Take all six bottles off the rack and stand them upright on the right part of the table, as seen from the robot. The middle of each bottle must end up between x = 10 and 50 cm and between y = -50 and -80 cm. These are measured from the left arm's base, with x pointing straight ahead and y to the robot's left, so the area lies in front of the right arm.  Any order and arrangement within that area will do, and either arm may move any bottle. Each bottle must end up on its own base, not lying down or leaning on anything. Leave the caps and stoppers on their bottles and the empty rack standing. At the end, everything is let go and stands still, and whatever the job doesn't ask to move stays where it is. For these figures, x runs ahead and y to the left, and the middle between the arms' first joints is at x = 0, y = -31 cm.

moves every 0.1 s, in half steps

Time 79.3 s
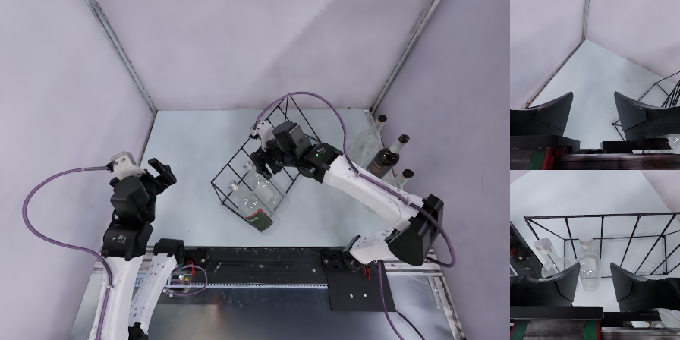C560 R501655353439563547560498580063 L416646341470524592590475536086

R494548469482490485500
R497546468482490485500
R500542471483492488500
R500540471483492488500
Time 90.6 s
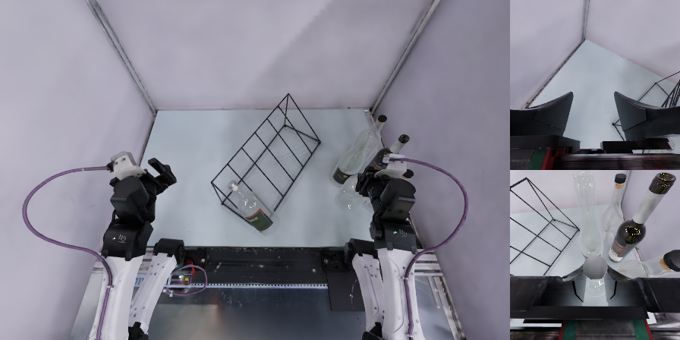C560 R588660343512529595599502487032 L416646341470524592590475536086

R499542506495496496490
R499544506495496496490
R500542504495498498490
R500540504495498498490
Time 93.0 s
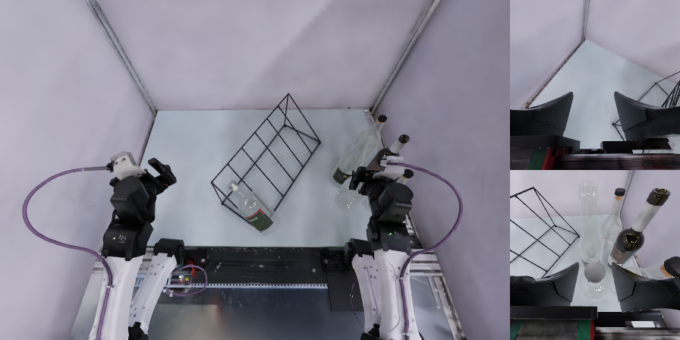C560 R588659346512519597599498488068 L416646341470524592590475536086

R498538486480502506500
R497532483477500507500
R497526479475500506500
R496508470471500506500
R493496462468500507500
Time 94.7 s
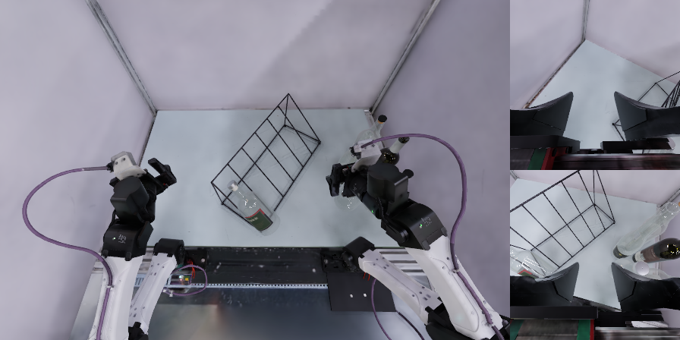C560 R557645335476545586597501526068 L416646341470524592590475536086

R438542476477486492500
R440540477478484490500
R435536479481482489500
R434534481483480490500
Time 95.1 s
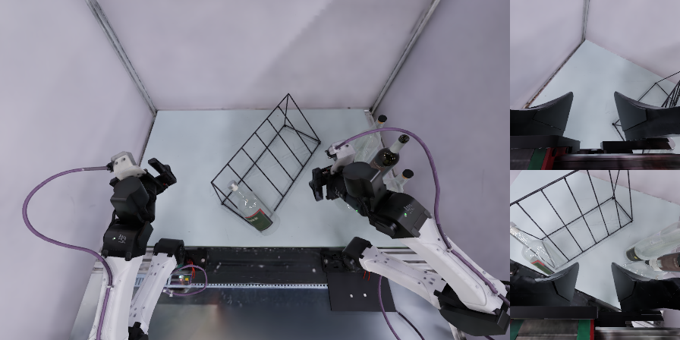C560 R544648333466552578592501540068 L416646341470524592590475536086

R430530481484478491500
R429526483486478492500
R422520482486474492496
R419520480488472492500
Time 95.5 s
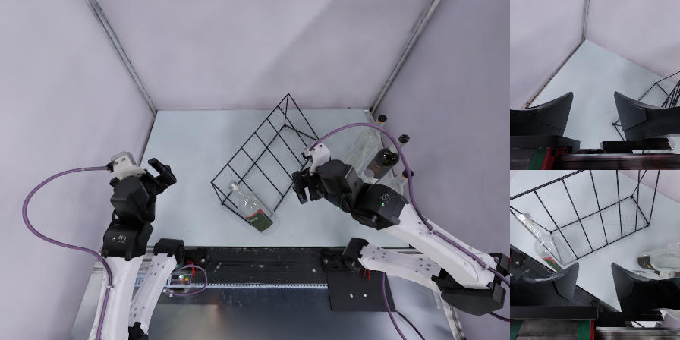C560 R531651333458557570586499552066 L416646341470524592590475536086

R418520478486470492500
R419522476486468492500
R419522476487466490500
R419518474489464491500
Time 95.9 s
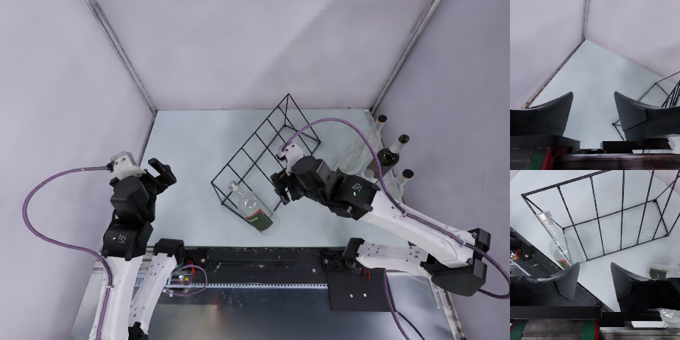C560 R516654332450562560577500564065 L416646341470524592590475536086

R418518473490462489500
R417520471490462489500
R421522470491462487500
R432520471492466488500
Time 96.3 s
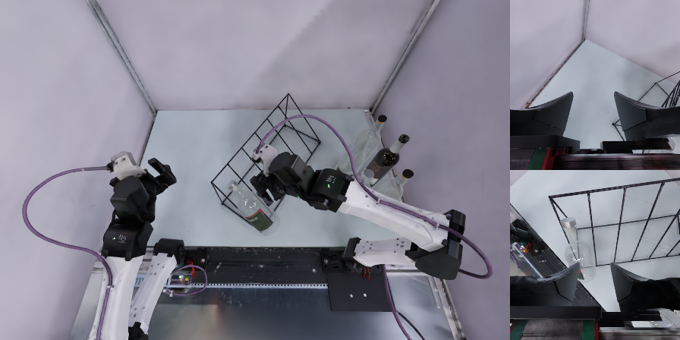C560 R501655331442565549565500576065 L416646341470524592590475536086

R449518472492472488500
R462518476494476489500
R472518479493480490500
R479520479493482490500
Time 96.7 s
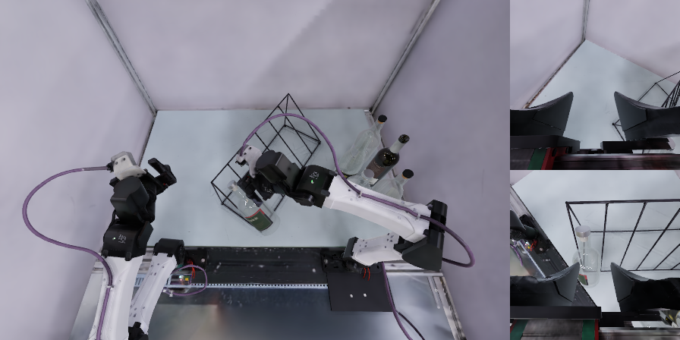C560 R493656331439566543557500582065 L416646341470524592590475536086

R483522479494484489500
R492518479494488489500
R496518480493490490500
R498520481493492490500
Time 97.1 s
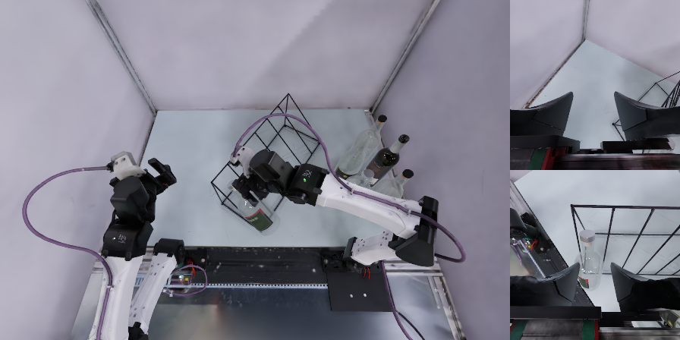C560 R489657331438567540554500584065 L416646341470524592590475536086

R499522484493492490500
R499524484495494491500
R500522485495494491500
R502520486495496491500
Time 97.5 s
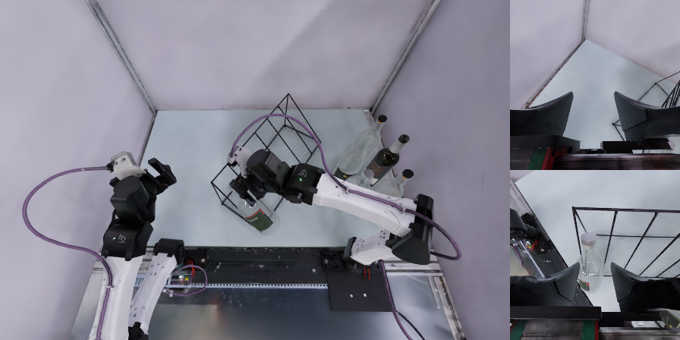C560 R487658332437567540553500585065 L416646341470524592590475536086

R506520483495496491500
R510520483493496490500
R511516481493496490500
R513516482493496490500
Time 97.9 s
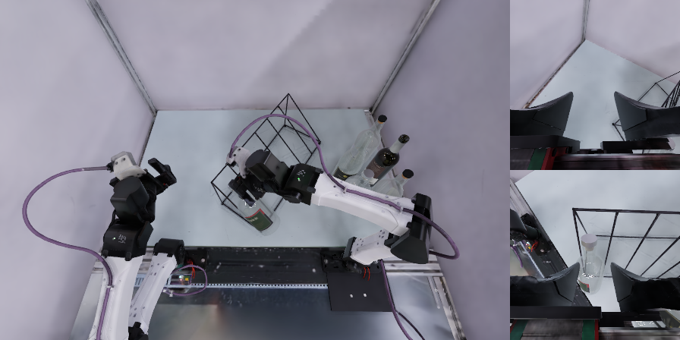C560 R487659332437567539553500585065 L416646341470524592590475536086

R513516482494496489500
R513516482494496489500
R515516482496496489500
R514516484495498491500
R514514489497498492500
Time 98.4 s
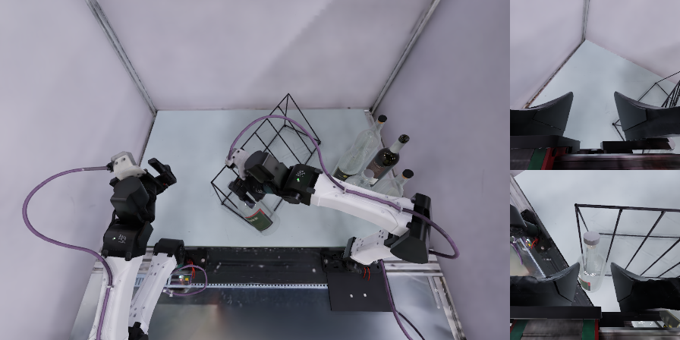C560 R487659330438569538552500586065 L416646341470524592590475536086

R511510494498500495500
R508506497
R503504497
hold
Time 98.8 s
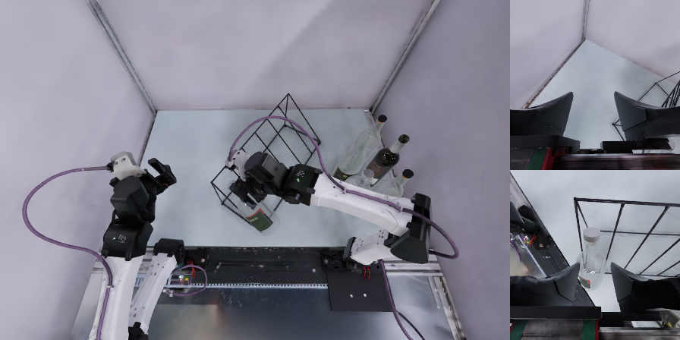C560 R488660330439571537552500586065 L416646341470524592590475536086

hold
hold
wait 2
R491508500499504502494
R478512499499508502494
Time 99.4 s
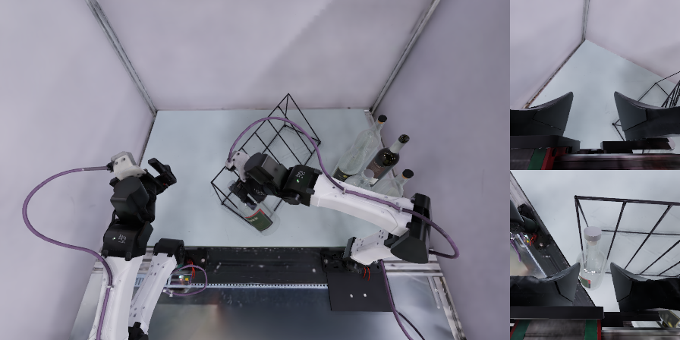C560 R488661329440571536551500586061 L416646341470524592590475536086

R462524507499510502488
R449540521499512502492
R445550534499512502492
R448544542501512503500
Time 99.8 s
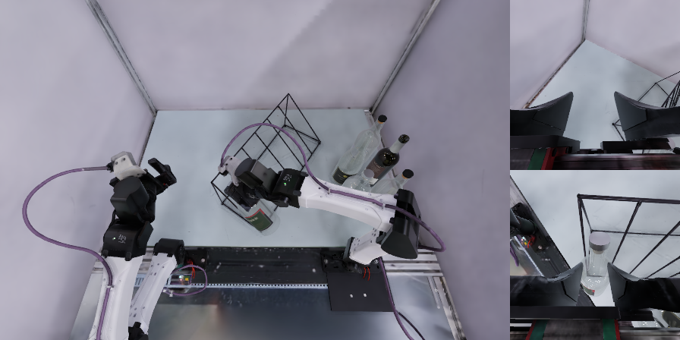C560 R483668329442573536552500586051 L416646341470524592590475536086

R455526536504510506500
R462514535505508509500
R471504529503508508500
R478498523503508508500
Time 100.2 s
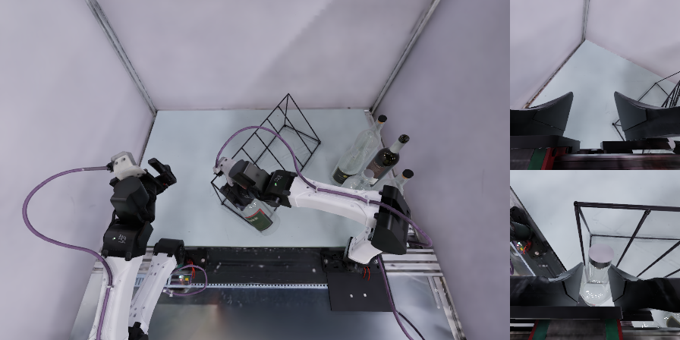C560 R479672331441572536552500585050 L416646341470524592590475536086

R486496520502508505500
R489494519502508505500
R489496519502508505500
R489496519502508505490
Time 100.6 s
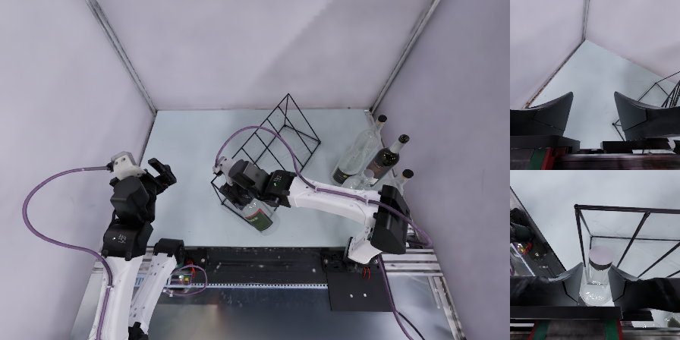C560 R478672332441572537553500585048 L416646341470524592590475536086

R492496518503508503490
R495496515501506503493
R496492509
R495490506
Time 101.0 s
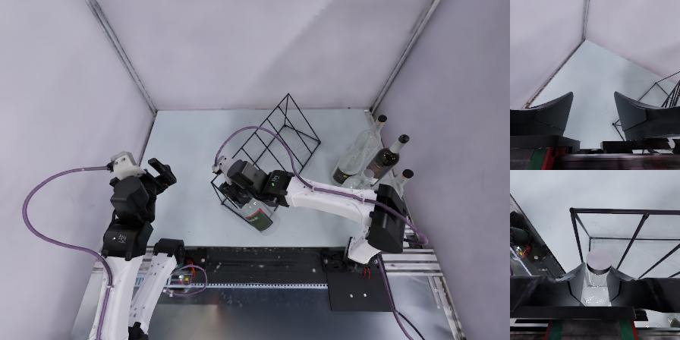C560 R477672333441571538555500584040 L416646341470524592590475536086

R496488505
R499494502502500501460
R500498500500500500460
R500502496498498499469
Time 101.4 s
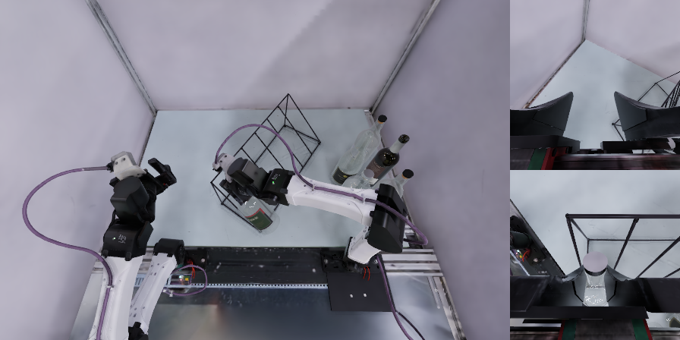C560 R478671335442571541557499582032 L416646341470524592590475536086

R500500496498498499468
R498496490499496502468
R498496490
R498496490
R498488490
R498480490502496505490
R498460490506496511490
R498438490510496518490
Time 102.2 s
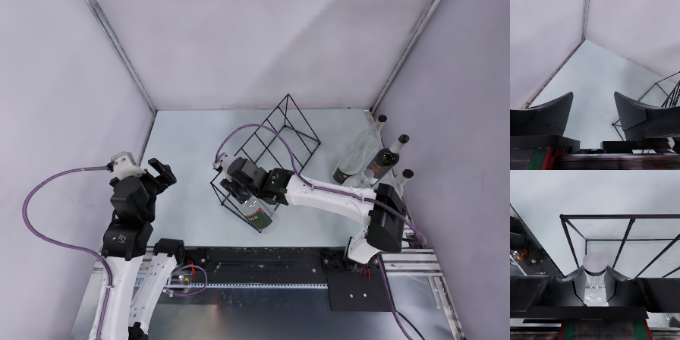C560 R478672335443571541557499582032 L416646341470524592590475536086

R505414485514496526490
R513390482522496534490
R525376474528496544490
R528370473533498553490
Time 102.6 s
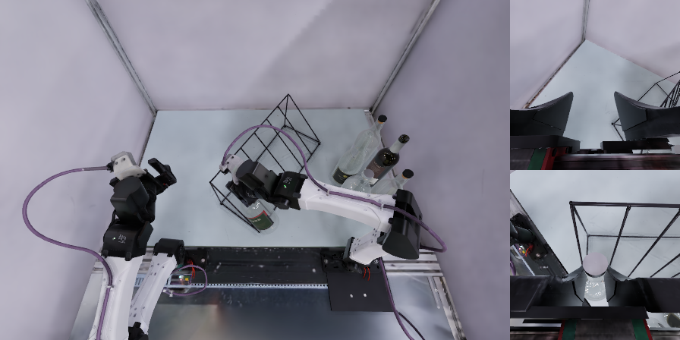C560 R482667331439568541556499583032 L416646341470524592590475536086

R532372473537500559490
R533374476540502562490
R532376479541504565490
R526376486539504564490
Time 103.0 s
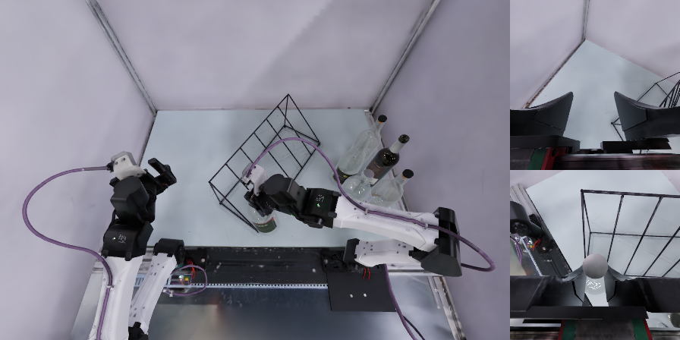C560 R493661322429554546553499585032 L416646341470524592590475536086

R513378495536504561490
R505378502533506557490
R501382507531508552490
R502386510529508548490
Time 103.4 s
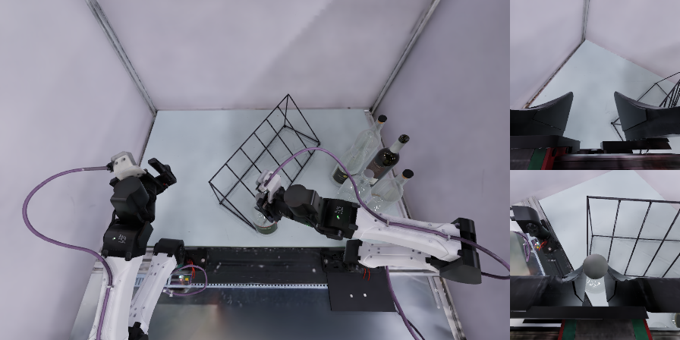C560 R497657318423543547552499586032 L416646341470524592590475536086

R503388512528508546490
R497394516525510542490
R497392516526510540490
R499390513524510539490
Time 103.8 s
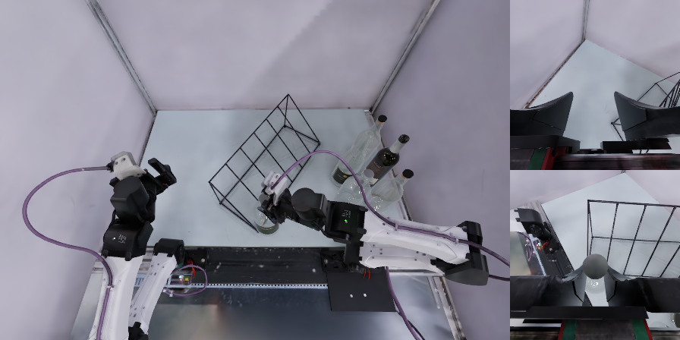C560 R499655317422539548552498585032 L416646341470524592590475536086

R500390513522508539490
R501392516520508538490
R498402519519510535490
R495410520518510532490
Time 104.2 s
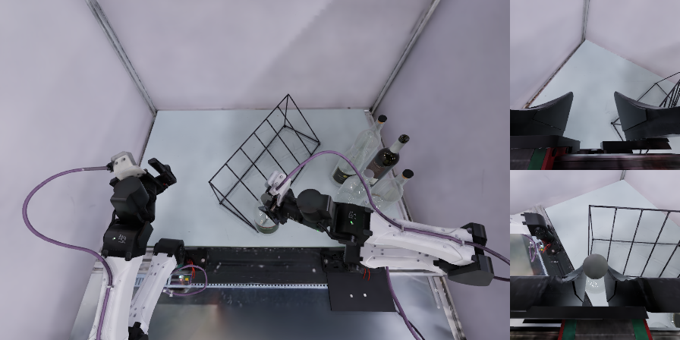C560 R500652316421536549552499585032 L416646341470524592590475536086

R493412519518510532490
R493412519518508532490
R492410518518508532490
R490412517518508532490
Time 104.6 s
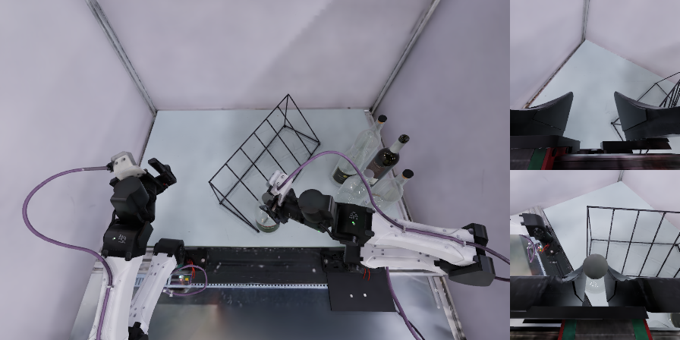C560 R501651317421535551553497585032 L416646341470524592590475536086

R488418517514506531490
R483428514513504530490
R481436509510500527490
R480444506507500523490
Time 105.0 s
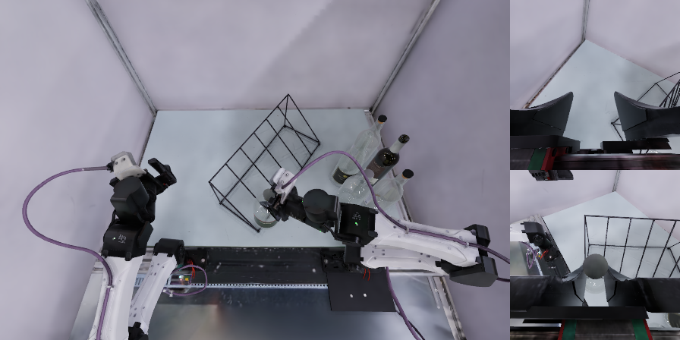C560 R501647318421529554555496583032 L416646341470524592590475536086

R483454503504498520490
R488462503503498517490
R490470502503498512490
R491474500502498510490
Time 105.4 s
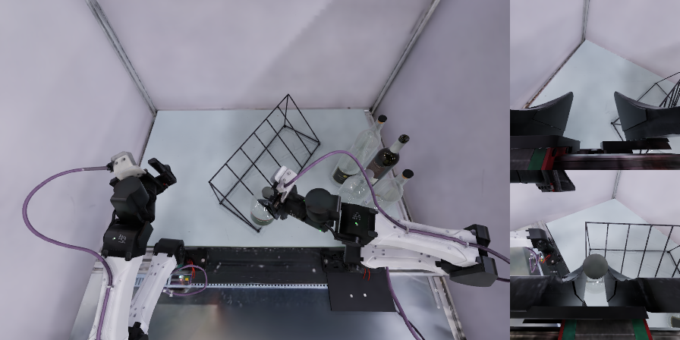C560 R500644319420524554556498583032 L416646341470524592590475536086

R493480501500498509490
R494482499501498507490
R494486499501498507490
R495490498
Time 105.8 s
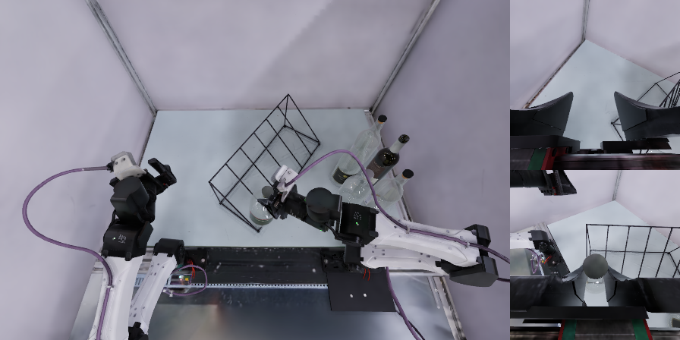C560 R500643318419523554555498583032 L416646341470524592590475536086

R496490500
R496490500
R496490500
R497490501
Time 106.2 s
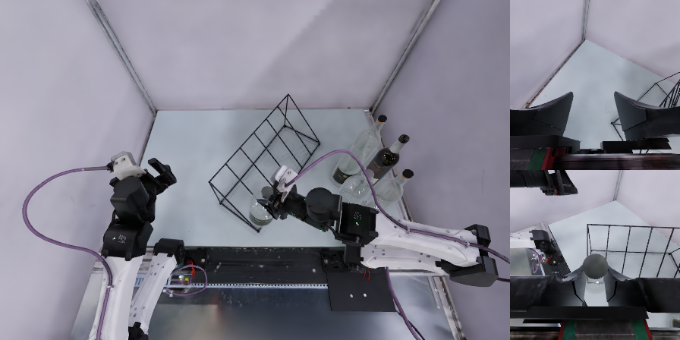C560 R500643318419523553554498584032 L416646341470524592590475536086

R497490501
R505490504500504504490
R511492505499506502490
R533494511498512499490
R554496516495520496490
R580502523491528491490
R595508528489534486490
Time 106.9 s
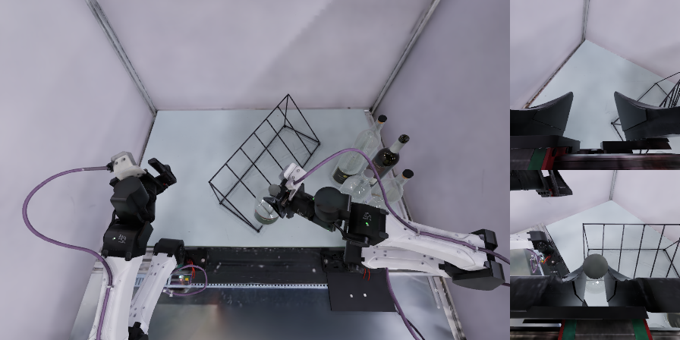C560 R504641319421523556558499582032 L416646341470524592590475536086

R601518535487540485490
R602530538488542483490
R599544543488546483490
R595554548487548485490
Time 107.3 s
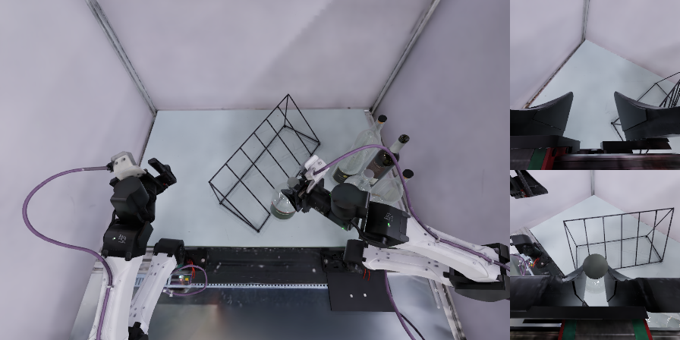C560 R520640324433527570572500569032 L416646341470524592590475536086

R593558551489550486490
R592562553490550489490
R590570552491550487490
R590582552489550486490
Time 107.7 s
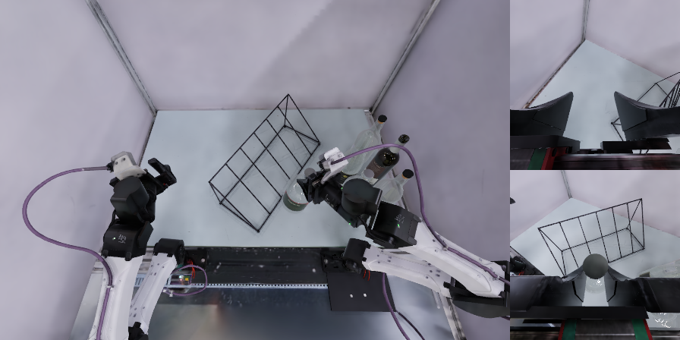C560 R531640331447525581584502554032 L416646341470524592590475536086

R589590552487550485490
R589592552485550484490
R587586551486548487490
R583580549488544488490
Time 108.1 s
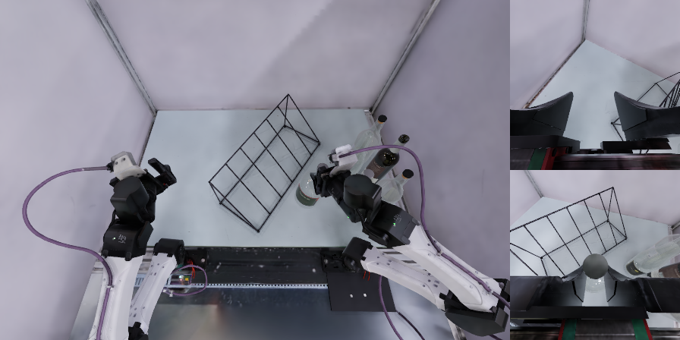C560 R545647340471529591595501530032 L416646341470524592590475536086

R575576543489536491490
R564570538490530493490
R546568530492516494490
R531568523492506494490
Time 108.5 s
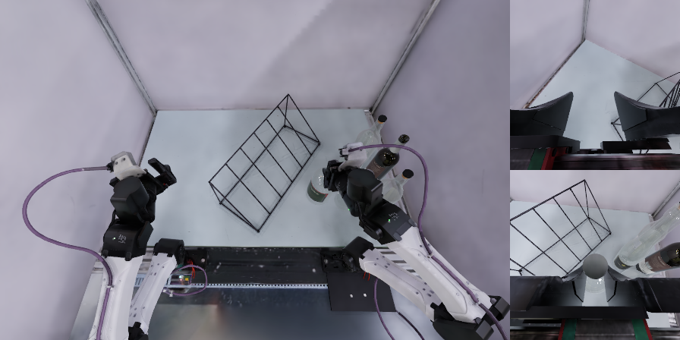C560 R557652346487531594599501513032 L416646341470524592590475536086

R517570516492498494490
R507572510492496494490
R499572506492494494490
R495568502492494494490
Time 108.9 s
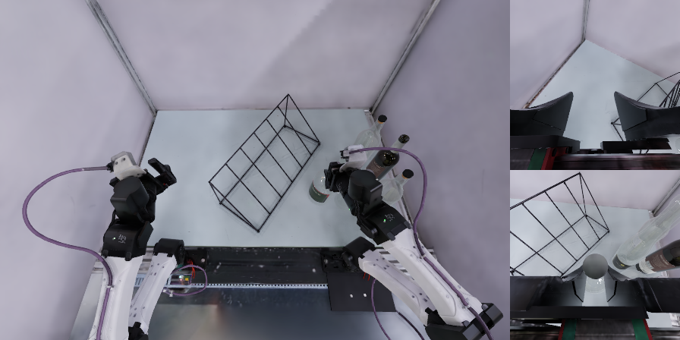C560 R559658347487532594599501513032 L416646341470524592590475536086

R496562500492496494490
R499552502494498495490
R499550502494500495490
R502552501494500495490
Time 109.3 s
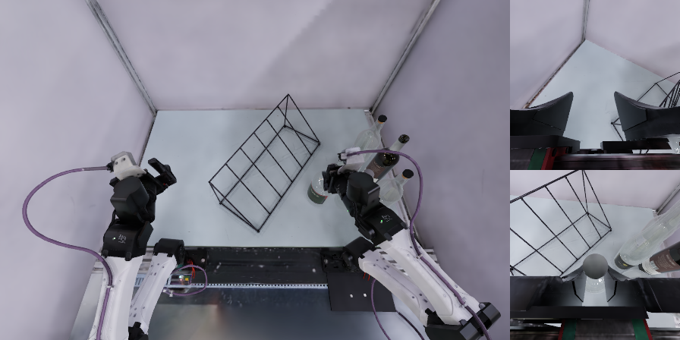C560 R558660347485532594599501515032 L416646341470524592590475536086

R502556501494500495490
R504556500492502494490
R503554499492500494490
R503548499492500494490
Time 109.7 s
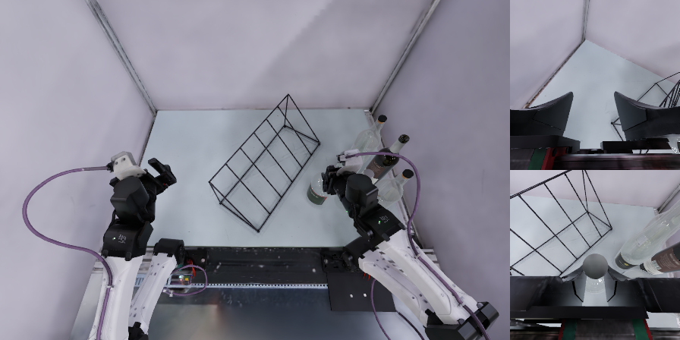C560 R558662347485532594599501515032 L416646341470524592590475536086

R503544499494502495490
R503542499492502494490
R504542500492502494490
R506542501492502494490
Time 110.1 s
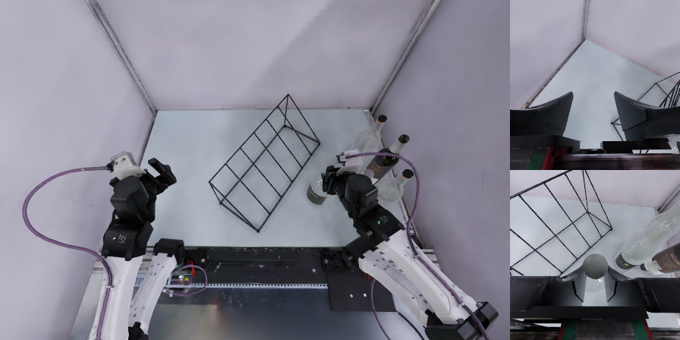C560 R558663347485531594599501515032 L416646341470524592590475536086

R504542500492502494490
R503538497492502494490
R503528499494502495490
R505526498492502494490
